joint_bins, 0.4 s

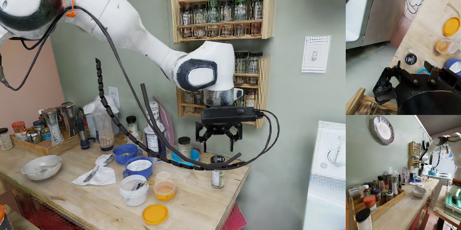R joints -17 26 -17 -104 13 129 -71, 553 -345 141, 5 3 -100, -50 86 0, 77. Camera -81 -607 528, 77 53 -35, 54 -84 -7

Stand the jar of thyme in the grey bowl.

127 137 130 125 132 140 126 211
